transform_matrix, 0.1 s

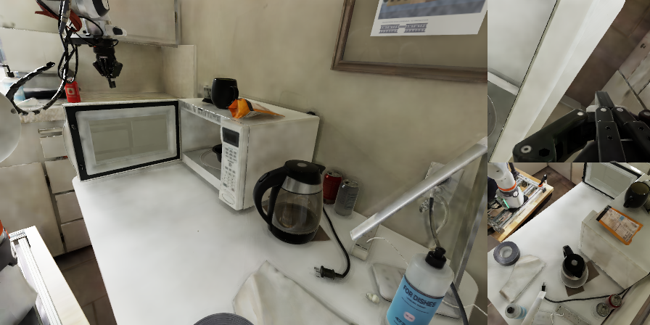R 462 568 364, 11 0 -99, -37 93 -4, 0. Camera 69 -478 483, 70 60 -39, 67 -74 7
matrix: -0.922 -0.372 0.108 0.462 -0.374 0.928 0.004 0.568 -0.101 -0.037 -0.994 0.364; gripper: 0.000

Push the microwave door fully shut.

matrix: -0.944 -0.317 0.087 0.469 -0.319 0.948 -0.009 0.575 -0.080 -0.036 -0.996 0.327
